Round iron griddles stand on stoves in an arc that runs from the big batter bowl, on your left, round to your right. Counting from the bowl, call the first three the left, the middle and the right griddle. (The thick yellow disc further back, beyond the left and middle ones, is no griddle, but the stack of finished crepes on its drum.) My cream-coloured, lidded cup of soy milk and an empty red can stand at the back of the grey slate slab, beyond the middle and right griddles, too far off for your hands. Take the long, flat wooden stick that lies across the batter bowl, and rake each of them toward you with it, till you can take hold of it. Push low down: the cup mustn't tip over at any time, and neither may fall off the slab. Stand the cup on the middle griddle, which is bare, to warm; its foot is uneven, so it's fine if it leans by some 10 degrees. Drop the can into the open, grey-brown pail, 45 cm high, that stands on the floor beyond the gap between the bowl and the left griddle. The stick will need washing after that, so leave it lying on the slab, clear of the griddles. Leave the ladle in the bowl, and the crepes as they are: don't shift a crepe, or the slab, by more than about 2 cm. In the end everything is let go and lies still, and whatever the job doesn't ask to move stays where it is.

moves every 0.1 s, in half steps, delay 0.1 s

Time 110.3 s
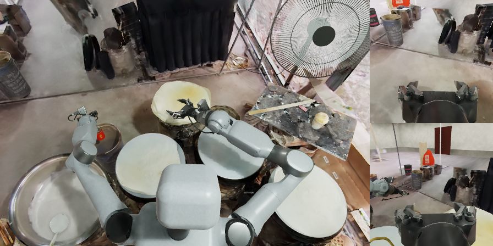C557 R479737434426535558561500579088e607713336 L330815477461562568587500549086e385725351

hold
hold
hold
L505490489498498499500
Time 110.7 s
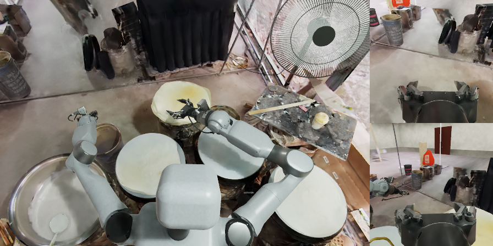C557 R479737434426535558561500579088e607713336 L330815477461562568587500549087e385724350

L512478479495498497500
L523456462490500493500
L531442451485502490500
L535430444483500489500
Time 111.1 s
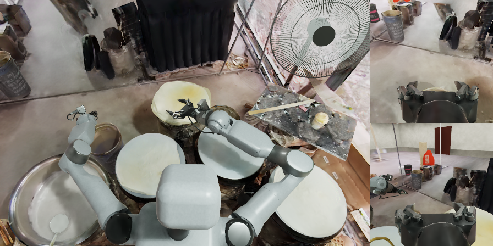C557 R479737434426535558561500579088e607713336 L332810472463567564587501550087e381716346

L539428442483500489500e460434441
L542428442483502489500e464444439
L544426443485502487500
L543426447483500489500
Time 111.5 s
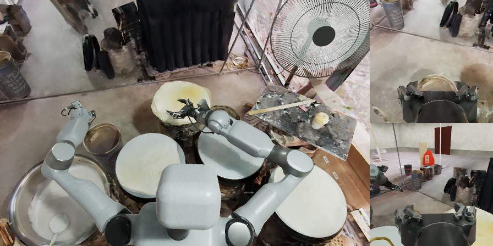C557 R479737434426535558561500579088e607713336 L339797459468577555587501550087e374703336

L538430448485500490500
L527446460490502493500
L517462471493500493500
L510484485495500497500
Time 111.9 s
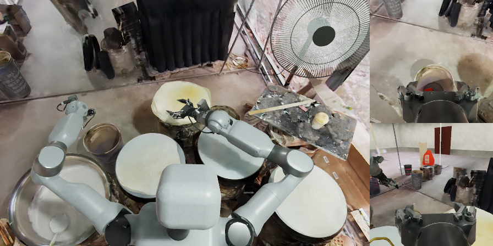C557 R479737434426535558561500579088e607713336 L345785450473584547587500549087e372696328

L502494497
hold
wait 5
R542508534501514503500e510506490
R669532617500548507500e533516462
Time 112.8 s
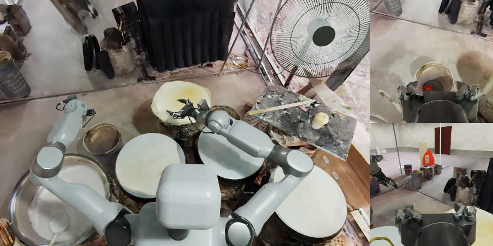C557 R480736435427534559563500578088e608714335 L346784449474585546587500549087e371695327

R855576693495590511500e561528425
R775566636494566505500e544522443
R875592603495584504500e548524426
R750556556498558503500e530516453
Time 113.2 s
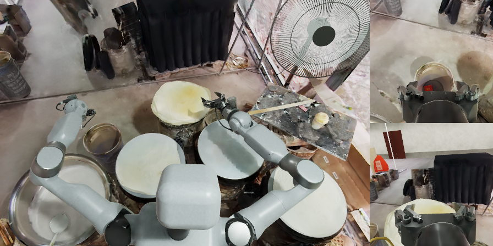C557 R533746462459532585591505541088e617718323 L346784449474585546587500549087e371695327

R971622525492600502500e549524407
R802574500497564501500e527514443
R977622421491600496500e538518405
R805574432495566497500e522510443
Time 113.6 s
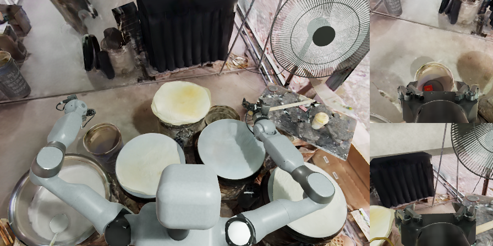C557 R602763466507534594599507490088e624721310 L346784449474585546587500549087e371695327

R908598342492588494500e525512413
R747556390496554495500e513508449
R779566332493562493500e515508435
R695542362497548493500e509504455
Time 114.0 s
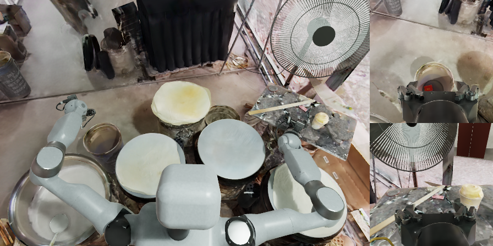C557 R666777441551536578583503444088e628723296 L346784449474585546587500549087e371695327

R632530401496532495500e505504467
R524506482498506499500
R492498509
R495500504
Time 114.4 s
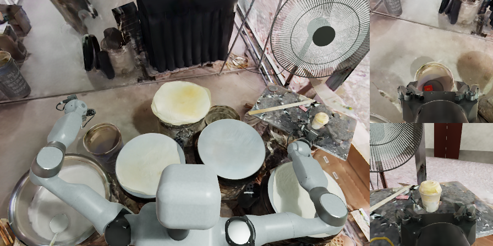C557 R687782426565536567572500431088e629724291 L346784449474585546587500549087e371695327

R498500503
R498500503
hold
hold
hold
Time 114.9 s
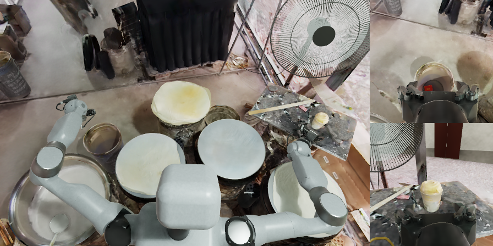C557 R687782426564536567572500431088e629724292 L346784449474585546587500549087e371695327

hold
R505504506
R510508514
R519518525
R527526531
R535528534
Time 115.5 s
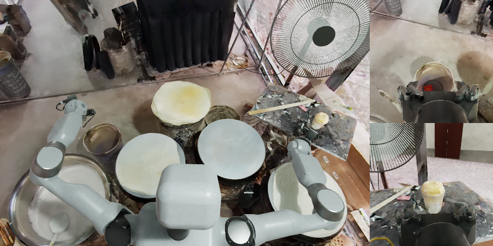C557 R689784431564536568572501431088e628724296 L346784449474585546587500549087e371695327

R541526533
R544524532
R540522527
R532514517
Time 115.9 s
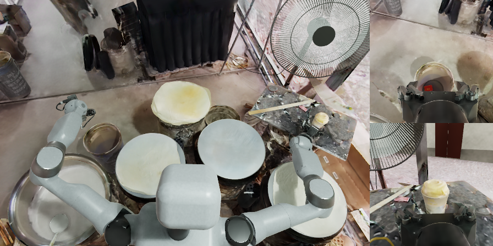C557 R695789438564536568573501431088e625726307 L346784449474585546587500549087e371695327

R525510512
R523510513e486496534
R517510514e486494534
R517500511
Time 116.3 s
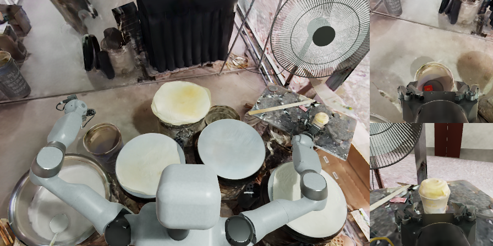C557 R699792442564537567572500431088e623727313 L346784449474585546587500549087e371695327

R516500508
R509504504
R507506504
R510506507
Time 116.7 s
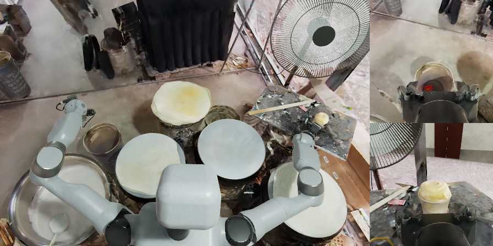C557 R702792443565536567572500431088e621727317 L346784449474585546587500549087e371695327

R510506510
R508504506e490496518
R504500501500500500460e495492511
R502496501498500499460
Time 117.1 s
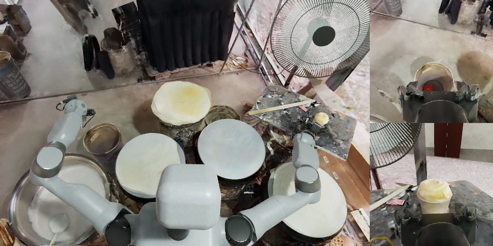C557 R703793445565537567572500431083e619728320 L346784449474585546587500549087e371695327

R501496503500500500460
R501496503500500500460
R500498500500500500460
R500498500500500500460
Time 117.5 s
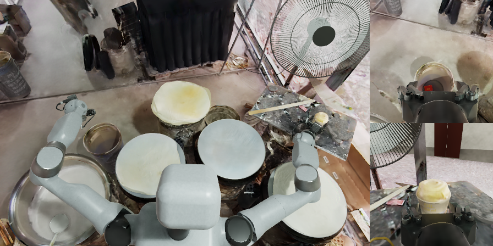C557 R703793445565537567572500431070e619727320 L346784449474585546587500549087e371695327

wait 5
R494488498
R488476497
R475456495
R464448492
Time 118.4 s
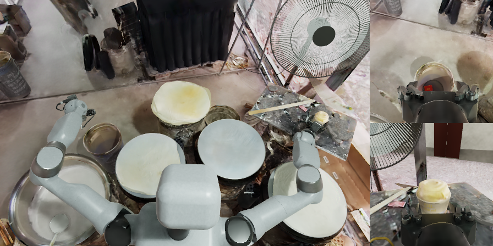C557 R702789444565537567572499430070e620725317 L346784449474585546587500549087e371695327

R444454493502494501490
R431466492502492501490
R447484493500494500490
R442492497500492500490
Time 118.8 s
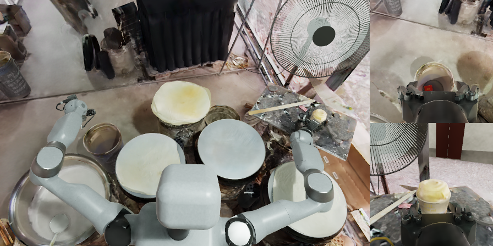C557 R692781442563536568573500432070e624720309 L346784449474585546587500549087e371695327

R435498489500490500490
R424500484500488500490
R448500491500492500490
R446500495501492503490
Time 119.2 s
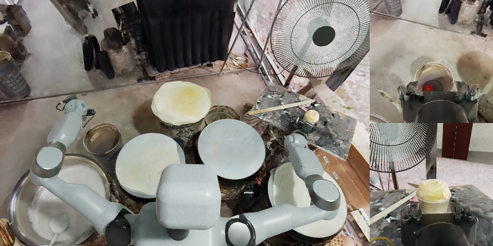C557 R680780440559536572577499437070e626719302 L346784449474585546587500549087e371695327

R439498490502490501490
R425502485500488500490
R446502490500492500490
R445500492500492500490
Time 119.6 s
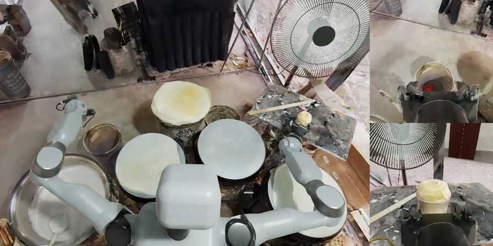C557 R669781437554536576581500442070e628719297 L346784449474585546587500549087e371695327

R439498487500490500490
R422500486500488500490
R446500490500492500490
R445500492502490501490
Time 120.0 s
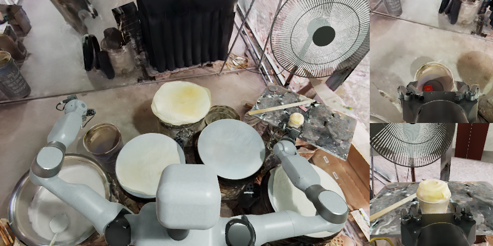C557 R657781435550537579585499447070e629720292 L346784449474585546587500549087e371695327

R439498487500490500490
R424502484500488500490
R445498492500492500490
R449500490500492500490
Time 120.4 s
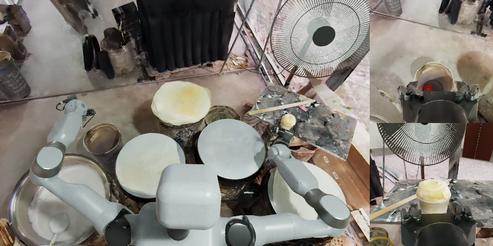C557 R645781433544536582588499453070e629721288 L346784449474585546587500549087e371695327

R439498487502490501490
R424500484502488501490
R449500490500492500490
R449500490500492500490
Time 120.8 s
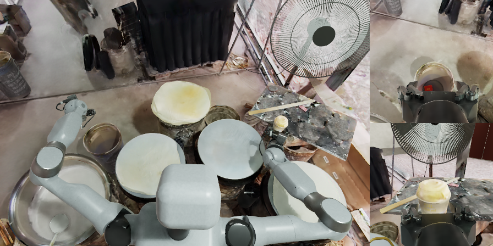C557 R634781430539536585591500459070e629721286 L346784449474585546587500549087e371695327

R440498486500492500490
R422500483500488500490
R446500490500492500490
R449500490500492500490
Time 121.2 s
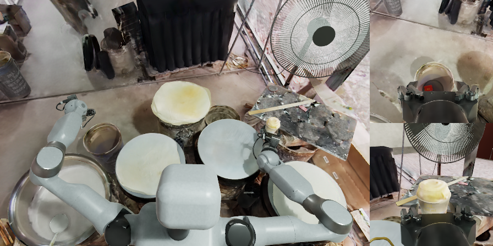C557 R622781428534536587593500464070e630722285 L346784449474585546587500549087e371695327

R439500487500490500490
R422502483500488500490
R449504487500492500490
R447506488499492502490
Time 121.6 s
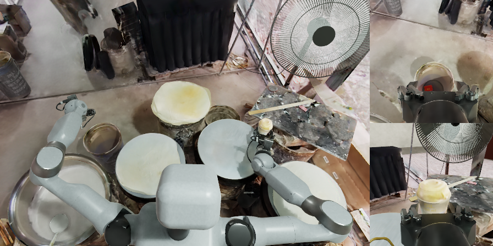C557 R610780425528536589595500470070e630722284 L346784449474585546587500549087e371695327

R437504486500490500490
R422502483500488500490
R446504487500492500490
R445506489500492500490
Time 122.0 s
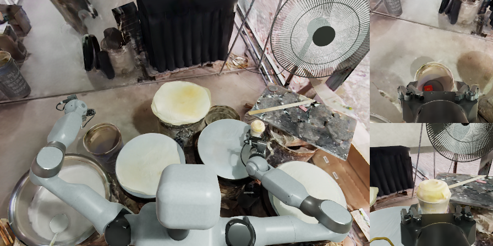C557 R599780423523536590597500476070e629722285 L346784449474585546587500549087e371695327

R437510486498490499490
R430508486497488501490
R446516487500494500490
R458522491
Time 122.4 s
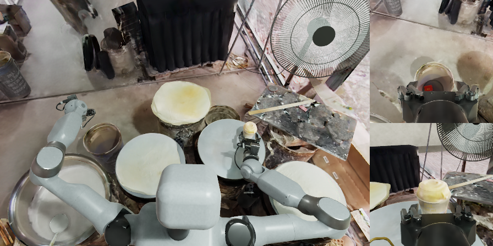C557 R588781421518536592598500481070e629721288 L346784449474585546587500549087e371695327

R465526491497496501490
R476522493
R482520495
R483520496
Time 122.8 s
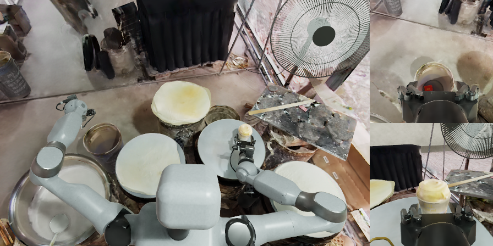C557 R582785419517536592598500482070e629721293 L346784449474585546587500549087e371695327

R485516497
R488514497
R489514498
R489514498
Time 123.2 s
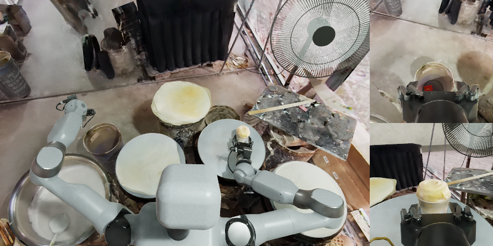C557 R580788419516537592598500482070e628721296 L346784449474585546587500549087e371695327

R489514498
R494510498
R498506499
hold
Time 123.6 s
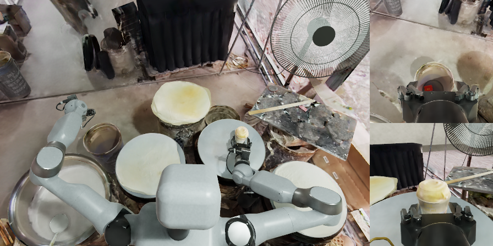C557 R579790418516537592598500483070e627721298 L346784449474585546587500549087e371695327

hold
R500506500
R500508500
R498508499
R498508499
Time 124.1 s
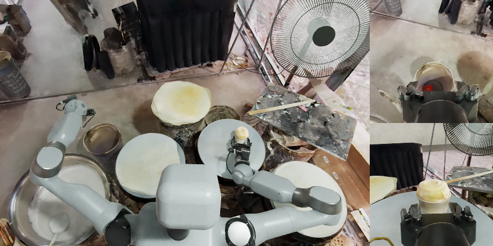C557 R579790418516537592598500483070e627721299 L346784449474585546587500549087e371695327

R498510499
R500510500
R500510500
R500512500
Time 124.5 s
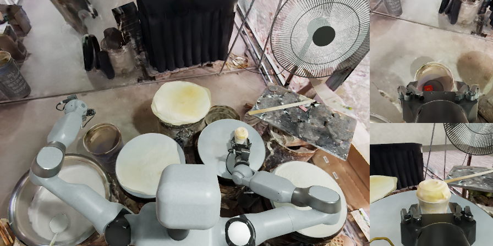C557 R579791418516536592598500483070e627721299 L346784449474585546587500549087e371695327

R498514499
R500500500500500500490
hold
hold
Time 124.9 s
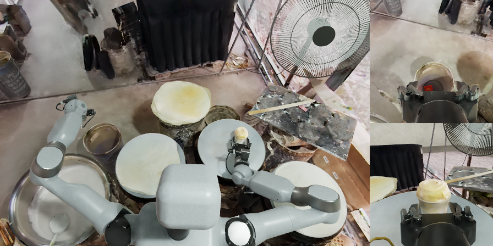C557 R579791419516535592598500483070e627721300 L346784449474585546587500549087e371695327

hold
hold
R500502500500500500519
R500502500500500500519
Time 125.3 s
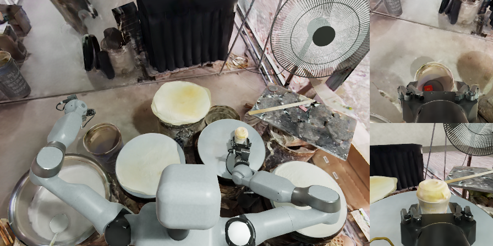C557 R579791419516536592598500483071e627721300 L346784449474585546587500549087e371695327

R500502500500500500517
R500500500500500500506
hold
hold
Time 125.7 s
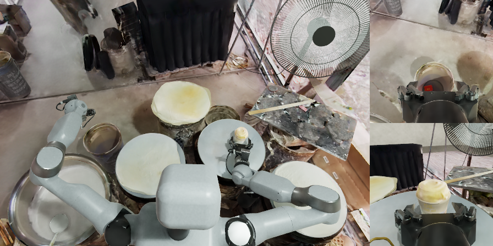C557 R579791419516536592598500483088e627721299 L346784449474585546587500549087e371695327

hold
R497496491
R496492481
R493486461
R490478450
R486464447
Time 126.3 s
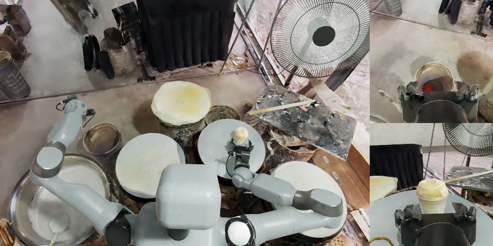C557 R578790413517536592598500482088e628722295 L346784449474585546587500549087e371695327

R486452449
R488434458
R489422463
R491430474
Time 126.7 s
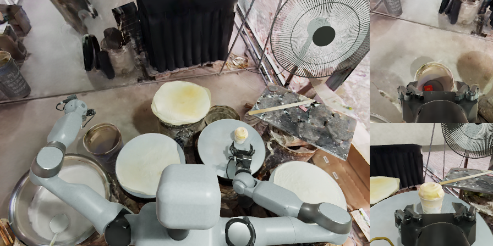C557 R576781404517537592598500482088e630723282 L346784449474585546587500549087e371695327

R491446482
R496470492
R497486498
R500496500
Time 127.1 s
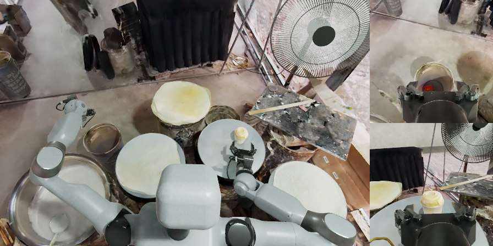C557 R575773400516536592598500483088e630724275 L346784449474585546587500549087e371695327

R500496500
R502496501
R502496501
R500496500
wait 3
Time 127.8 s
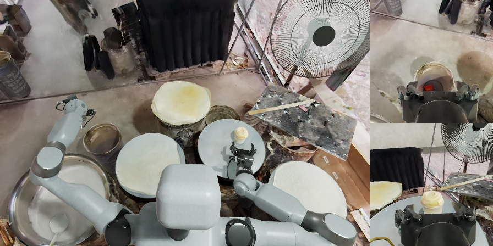C557 R575772400516536592598500483088e630724275 L346784449474585546587500549087e371695327

hold
hold
hold
hold
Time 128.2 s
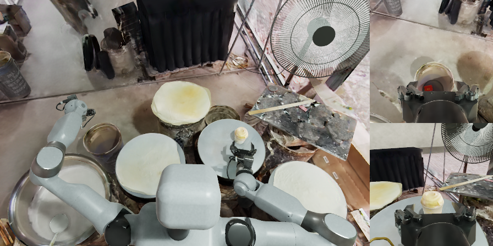C557 R575772400516536592598500483088e630724275 L346784449474585546587500549087e371695327

hold
hold
hold
hold
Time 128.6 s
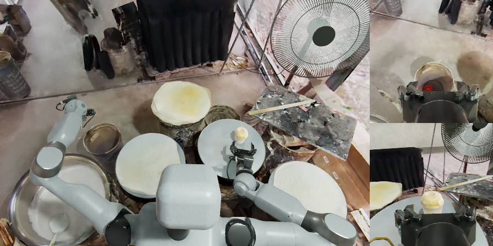C557 R575772400516536592598500483088e630724275 L346784449474585546587500549087e371695327

hold
hold
hold
hold
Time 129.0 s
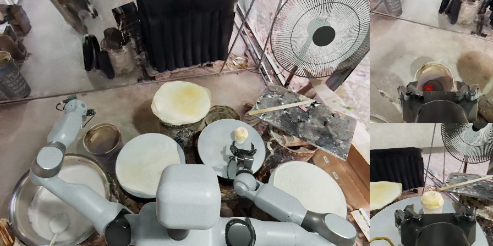C557 R575772400516536592598500483088e630724275 L346784449474585546587500549087e371695327

done
